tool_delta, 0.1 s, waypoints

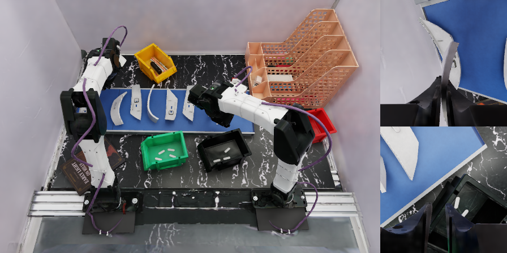R 145 810 476, 45 80 40, 79 -15 -59, 16. L -372 803 630, -52 80 31, 76 59 -26, 3. Camera 946, 1 87 49, 100 -1 0

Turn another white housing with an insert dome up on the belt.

R466541485497493530501 L503517523521498504497
